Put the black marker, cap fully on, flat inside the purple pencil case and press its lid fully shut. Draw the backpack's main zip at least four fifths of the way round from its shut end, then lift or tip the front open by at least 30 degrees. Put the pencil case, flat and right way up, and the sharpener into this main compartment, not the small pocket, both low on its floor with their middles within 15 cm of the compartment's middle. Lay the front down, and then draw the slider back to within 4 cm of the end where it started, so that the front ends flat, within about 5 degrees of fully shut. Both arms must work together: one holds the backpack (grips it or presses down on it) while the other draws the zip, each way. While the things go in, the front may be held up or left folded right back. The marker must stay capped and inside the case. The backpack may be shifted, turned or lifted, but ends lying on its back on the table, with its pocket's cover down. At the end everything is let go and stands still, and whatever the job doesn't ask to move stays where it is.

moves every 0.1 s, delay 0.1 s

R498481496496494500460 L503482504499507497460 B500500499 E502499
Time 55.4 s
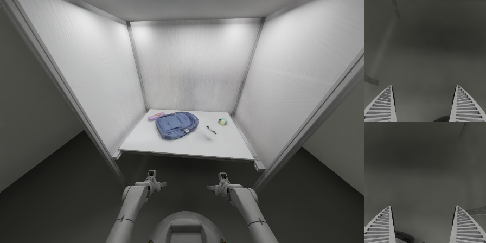C534 R564716345500588548600501498119e554610230 L452713348502586550600498500119e435609232 E500533

R496463493491488499460 L506464508499514494460
R499453494490485498460 L502455512499517494460
R501453496494484499460 L501456511498518494460
R503470499495491498460 L498473508499510497460
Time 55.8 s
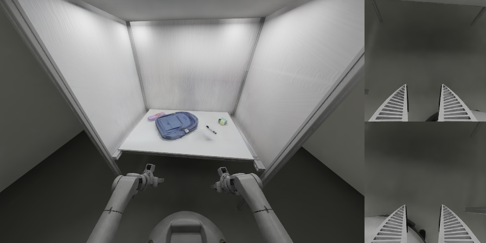C534 R561700342491592537598503517042e565610234 L455698351522586546597487478041e423606236 E500533

R504471496492492497460e594481543 L497473509500510497460
R505459494488488496473e605467564 L505464508499515494474
R508443490484483495493e613450580 L500455512499517494500
R514430485482480494500e615433592 L500455513499517494500
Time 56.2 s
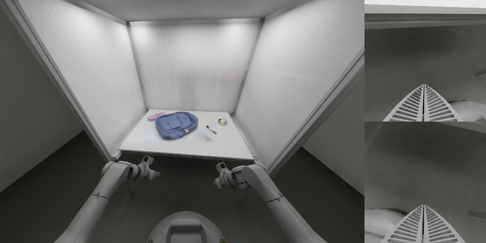C534 R554695342486593533596505526000e583607243 L457684354538584539589479460000e409599246 E500533

R521419480479478492500e611416600 L499456513499517495500
R532429481482483492500e595419585 L495473511500509498500
R543442484485489491500e578426566 L493489509
R546437488485489491500e563423565 L502480505499507497500
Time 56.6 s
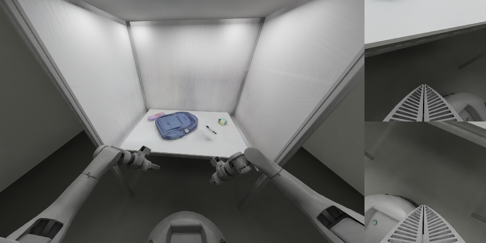C534 R549682337482597517589509544000e601595261 L456673357546583532582474448000e398587257 E500533

R540432493486488492500e551415567 L506463508498515494500e477463533
R530428505490486493500e536411566 L500453517500517494500e477454540
R520428510491486495500e523407562 L495450521501516494500
R510426512492485497500e511401560 L497450520501516493500
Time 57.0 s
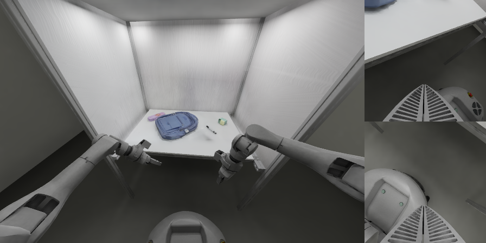C534 R555666329487599496581513558000e615571281 L460659358561578516564464432000e393577268 E500533

R508442514495490498500e506425542 L496467516502509496500
R508457518499495499500e503449525 L494485513e496486509
R506473522503498499500e501474511 L498498503e498494502
R503490511 L497499503
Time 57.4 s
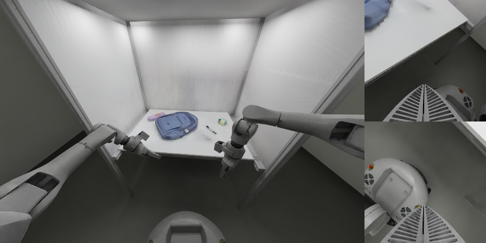C534 R557652332489599490576515564000e617553292 L459651362565575512557462427000e391569275 E500533

R501498503 L499499502
L500499502
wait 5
R492497500501499501500e500498501
R471491502502498504500e496492507
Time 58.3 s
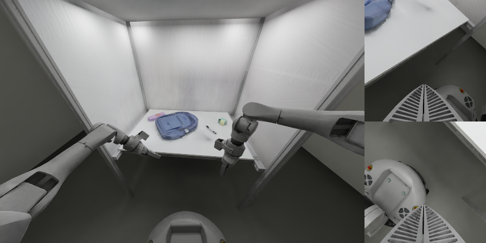C534 R557651333490599491575514565000e616550294 L459650362564576512557463427000e391568275 E500533

R444482503504496507500e491483516
R427472503505495507500e486473524
R425466497506496506500e482462527
R436467491506498503500e481452526
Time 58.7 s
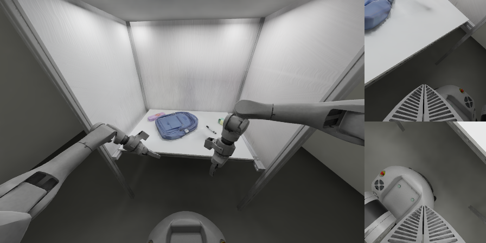C534 R532644329482598493570518569000e612541300 L459650362564576512557463427000e391568275 E500533

R456470487505501499500e480446522
R479476488505504494500e480442517
R500482491505506491500e481443510
R514486496505508490500e484448504
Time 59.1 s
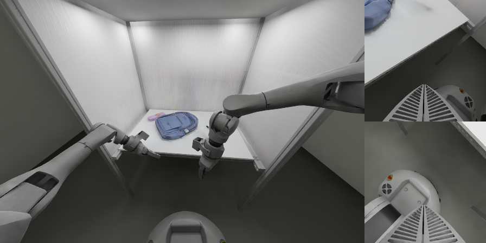C534 R524636321489599496575510566000e605522306 L459650362564576512557463427000e391568275 E500533

R520489500505508490500e488459500
R514492503504505494500e492474499
R505496503502502498500e496489499
R499498501
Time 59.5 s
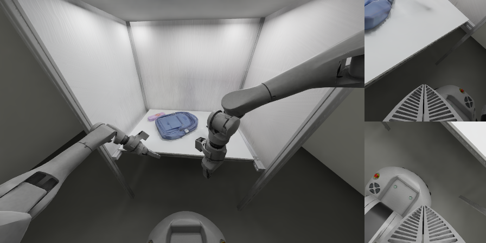C534 R530634321499600502580500560000e602510307 L459650362564576512557463427000e391568275 E500533

R498500499
R498500500
hold
hold
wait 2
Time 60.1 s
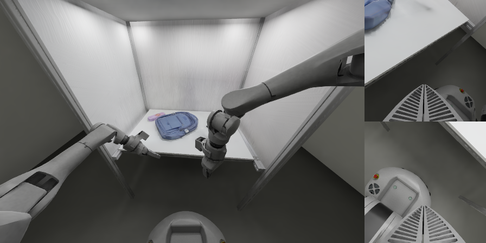C534 R530634321499600502580500560000e602509307 L459650362564576512557463427000e391568275 E500533

L503498500e501499502
L514492502501504501500e502497508
L528484502502508501500e505493516
L539473503504512501500e506488522
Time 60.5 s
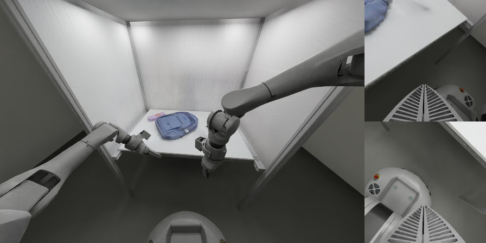C534 R530634321499600501580500560000e602509307 L465648363564576510553465423000e392566279 E500533

L547466501506515502500e508483527
L552461498507517504500e510478530
L552460494508519506500e512472533
L549459489509520507500e513467534
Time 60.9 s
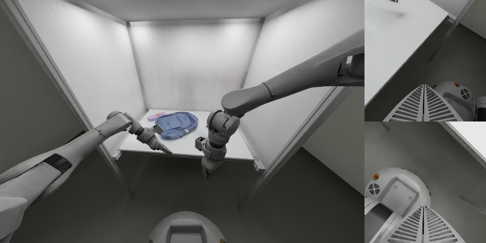C534 R530634321499600501580500560000e602509307 L485637360561579500534474410000e396558290 E500533

L541461485509521508500e513461532
L531466480508521510500e514457530
L520471478508519512500e514454526
L509476476508518514500e513453521
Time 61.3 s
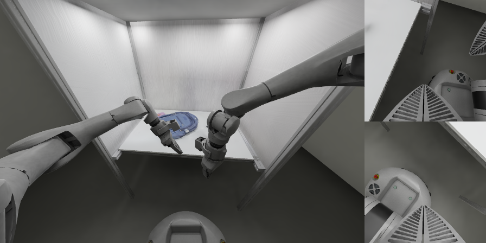C534 R530634321499600501580500560000e602509307 L498626350547588491508486401000e401543301 E500533

L498481478508516514500e512453516
L490485480507514514500e510455511
L483488484506512514500e509458507
L480490486505509512500e508463504
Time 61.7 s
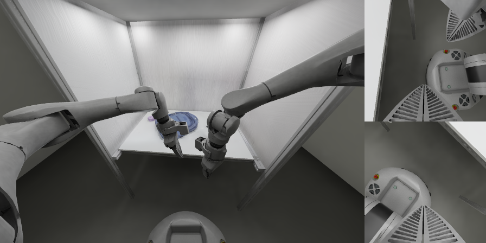C534 R530634321499600501580500560000e602509307 L495623340526596491488494401000e406527307 E500533

L479491490504507510500e505469501
L482493494503504508500e504477500
L489495497502502505500e503486500
L495498498e501494500
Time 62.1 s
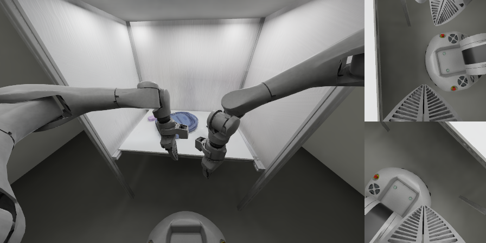C534 R530634321499600501580500560000e602509307 L489620337515599494481497402000e408518308 E500533

L498500498
L498501498
L498501498
L498501499
L498501499
hold
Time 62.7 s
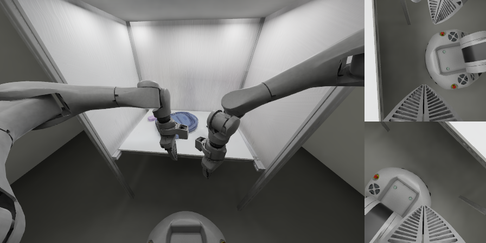C534 R530634321499600501580500560000e602509307 L488620336514599494481497402000e408517308 E500533

hold
B505501500
B510502500
B514503500
B518505500
B520506500
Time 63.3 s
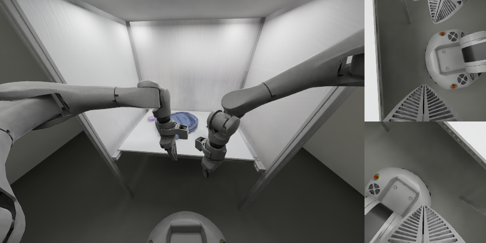C534 R530634322499600501580500560000e601509308 L488620337514599494481496402000e408517309 E500533

B521506500
B521506500
B521506500
B521506500
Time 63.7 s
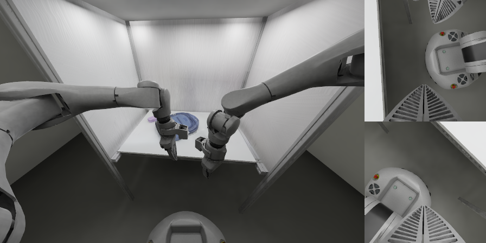C534 R533633324499600501579500561000e605509311 L491620339514599494483496402000e411516309 E500533

B521506500
B522506500
B522506500
B522506500
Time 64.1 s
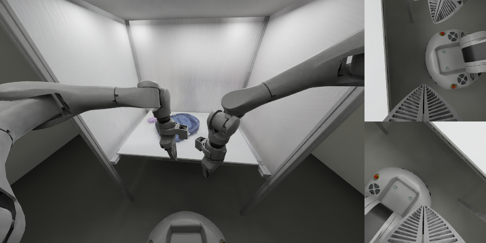C534 R534634321499600501580500560000e605510308 L492621337514599494482496402000e412517308 E500533

B522506500
B521507500
B521507500
B521507500
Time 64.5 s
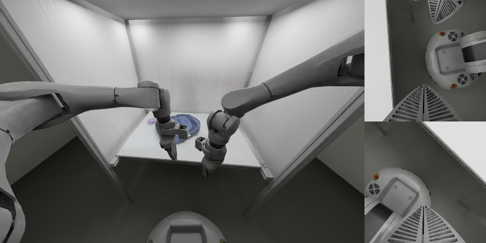C534 R533633322499600501580500560000e605509308 L491620337514599494482496402000e411516307 E500533

B521506500
B521506500
B522506500
B522506500
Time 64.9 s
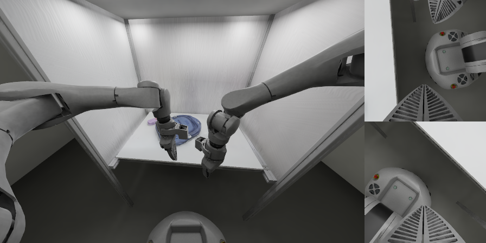C534 R532634324499600501580500560000e604510310 L490621339514599494482496402000e410517310 E500533

B522506500
B522506500
B521506500
B521506500
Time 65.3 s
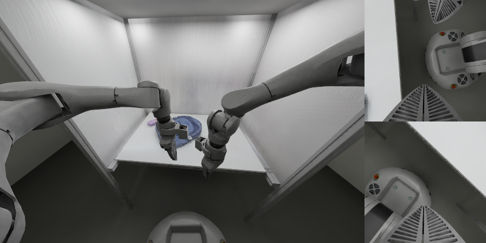C534 R533631326499600501580500559000e604506312 L491617342514599494481496402000e411513313 E500533

B521506500
B521506500
B521506500
B521506500
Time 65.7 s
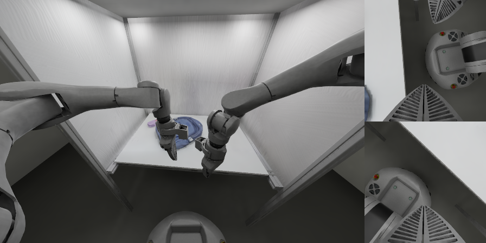C534 R529634322499600501580500560000e601510308 L487621337514599494482496402000e407517308 E500533

B521506499
B522507500
B522507500
B522507500
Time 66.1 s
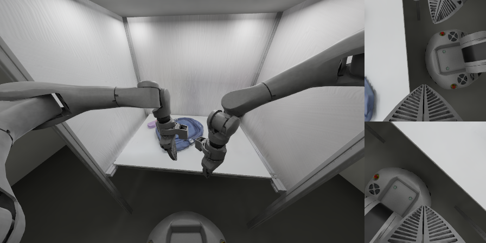C533 R530631324499600501580500560000e602507311 L489618339514599494482496402000e409514310 E500533

B522506500
B521506500
B521506500
B521506500
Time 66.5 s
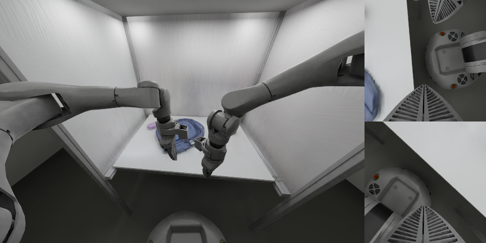C533 R530631326499600501580500560000e602507312 L489618341514599494482496402000e409514312 E500533

B521506500
B521506500
B521506500
B522506499
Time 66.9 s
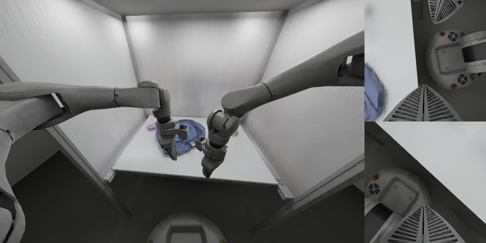C534 R530634325499600501579500561000e602510312 L488621340514599494483496402000e408517310 E500533

B522506499
B522506500
B522506500
B521507500
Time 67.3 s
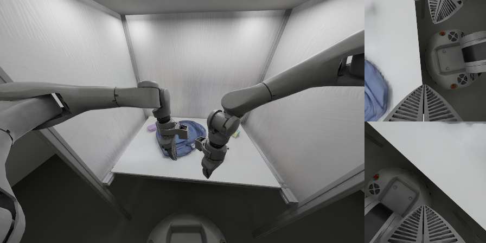C533 R526635324499600501581500559000e598510310 L484622340514599494481496402000e404518312 E500533

B521507500
B521507500
B521506500
B521506500
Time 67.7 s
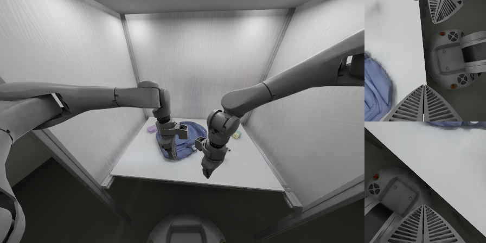C533 R529633320499600501580500560000e600509306 L487620336514599494481496402000e407516307 E500533

B522506500
B522506500
B522506500
B522506500
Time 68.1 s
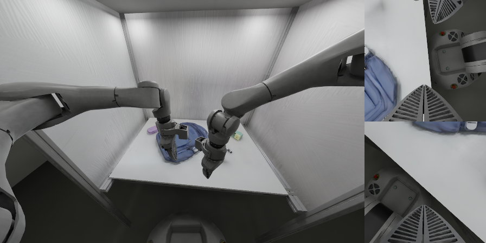C533 R529633323499600501580500560000e601509309 L487620339514599494481496402000e407516310 E500533

B521506500
B521506500
B521506500
B521506500
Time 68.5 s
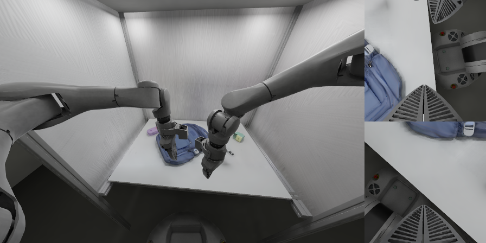C533 R530627323499600501580500560000e602503309 L489614338514599494482496402000e409510309 E500533

B521506500
B521507500
B521507500
B522507500
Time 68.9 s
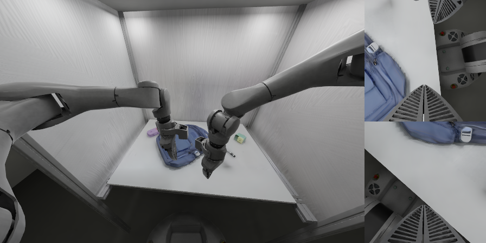C534 R529632322499600501580500560000e601508308 L488619338514599494481496402000e408515309 E500533

B522506500
B522506500
B522506500
B521506500
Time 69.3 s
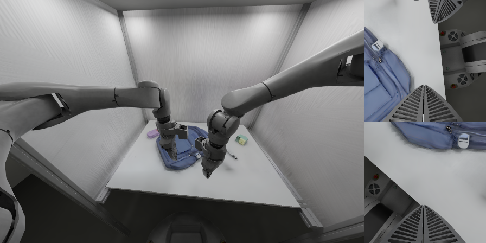C534 R533632322499600501580500559000e605508308 L491619337514599494481496402000e411515309 E500533

B521506500
B521506500
B521506500
B521506500
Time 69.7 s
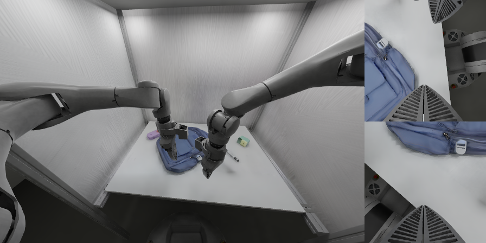C534 R532635322499600501580500560000e604510308 L490621337514599494482496402000e411518308 E500533

B521506500
B522506499
B522506500
B522507500
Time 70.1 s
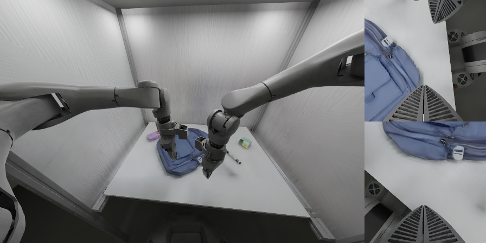C533 R532631322499600501580500560000e604507308 L491618337514599494482496402000e411514308 E500533

B522507500
B521507500
B521506500
B521506500
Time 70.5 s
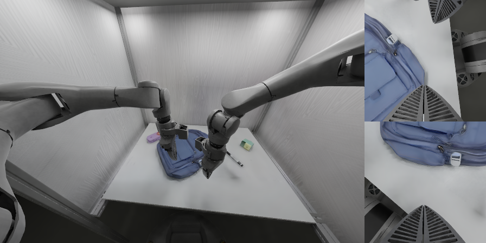C534 R532634323499600501580500559000e604510308 L491621338514599494481496402000e411517310 E500533

B521506500
B521506500
B521506500
B521506500
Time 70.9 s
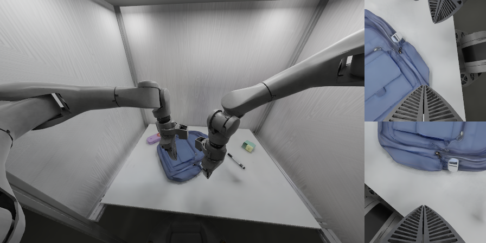C534 R527636321499600501580500559000e599512307 L486623337514599494481496402000e405519308 E500533

B522506500
B522506500
B522506500
B522506500
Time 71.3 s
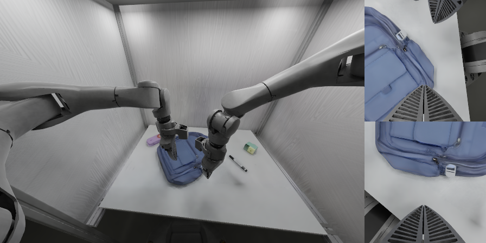C534 R529632322499600501580500560000e601508308 L488619337514599494481496402000e407515309 E500533

B521506500
B521507500
B521507500
B521507500
